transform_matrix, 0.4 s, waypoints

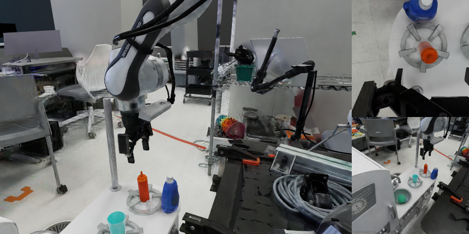R 636 -173 177, -11 0 -99, 1 100 0, 88. Camera 260 412 563, 36 -87 -34, -92 -39 0
matrix: -0.994 0.012 -0.109 0.636 0.012 1.000 -0.002 -0.173 0.109 -0.004 -0.994 0.177; gripper: 0.088

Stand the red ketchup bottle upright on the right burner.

matrix: -0.993 0.011 -0.120 0.626 0.010 1.000 0.004 -0.168 0.120 0.003 -0.993 0.183
